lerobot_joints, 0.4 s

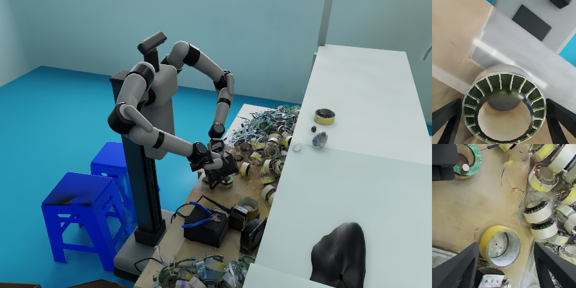R joints -62 70 -83 -111 -4 -9 -27, 391 -134 174, 26 53 -81, 80 35 49, 54. L joints -48 26 -91 -104 -27 20 -61, 258 -42 22, -17 -11 -98, -57 82 1, 80. Camera 726 -1209 1097, -29 77 -57, 94 35 0
{"right_j1.pos": -62.1, "right_j2.pos": 69.9, "right_j3.pos": -83.2, "right_j4.pos": -111.1, "right_j5.pos": -3.8, "right_j6.pos": -8.5, "right_j7.pos": -26.9, "right_grip.pos": 60, "left_j1.pos": -48.4, "left_j2.pos": 25.9, "left_j3.pos": -91.3, "left_j4.pos": -104.4, "left_j5.pos": -26.6, "left_j6.pos": 20.0, "left_j7.pos": -60.6, "left_grip.pos": 89}

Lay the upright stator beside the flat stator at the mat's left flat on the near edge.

{"right_j1.pos": -62.1, "right_j2.pos": 69.9, "right_j3.pos": -83.2, "right_j4.pos": -111.1, "right_j5.pos": -3.8, "right_j6.pos": -8.5, "right_j7.pos": -26.9, "right_grip.pos": 60, "left_j1.pos": -52.6, "left_j2.pos": 30.6, "left_j3.pos": -89.7, "left_j4.pos": -111.3, "left_j5.pos": -23.3, "left_j6.pos": 20.0, "left_j7.pos": -62.2, "left_grip.pos": 90}
